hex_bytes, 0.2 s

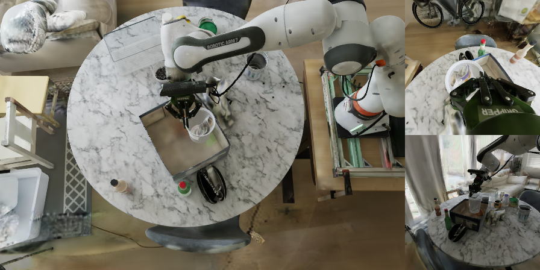R -57 1005 353, 10 70 -71, -99 7 -7, 6. Camera 1232, 0 95 30, 100 0 0

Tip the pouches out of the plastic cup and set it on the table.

7F67FE8067F9806809FFF
